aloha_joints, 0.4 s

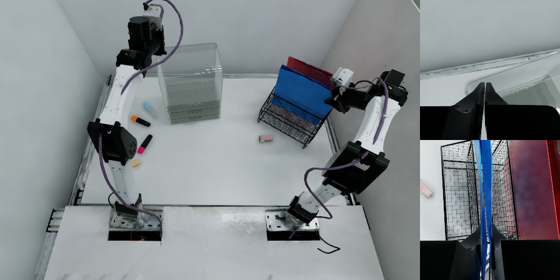R joints -38 95 97 -65 -54 -80, 377 -418 286, 67 51 -54, 72 -61 32, 5. L joints -6 116 127 -29 0 0, 578 201 374, 94 -17 -30, -18 -98 0, 0. Camera -166 17 965, 48 0 -88, 0 -100 0
[-0.097, 2.017, 2.216, -0.499, 0.004, 0.005, 0.00, -0.666, 1.665, 1.694, -1.126, -0.941, -1.394, 0.06]

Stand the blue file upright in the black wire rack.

[-0.097, 2.017, 2.215, -0.499, 0.004, 0.005, 0.00, -0.664, 1.670, 1.700, -1.120, -0.940, -1.391, 0.00]
